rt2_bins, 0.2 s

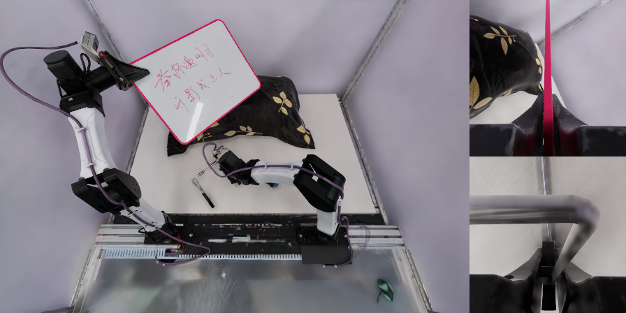R 261 60 18, 49 37 -79, 66 -74 6, 13. L 424 319 452, 73 -69 -3, -41 -47 78, 3. Camera -111 13 855, 49 3 -87, 1 -100 -3

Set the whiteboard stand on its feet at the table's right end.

0 127 127 134 129 127 128 254 128 128 128 128 128 128 255
